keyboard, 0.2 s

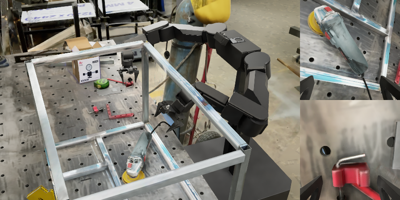R -130 1146 1885, 5 96 -26, -98 0 -22, 74. L 56 958 1223, -62 78 -6, -56 -39 73, 89. Camera 1175, 0 56 83, 100 0 0

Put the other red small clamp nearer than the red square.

R> f5 s1 q1
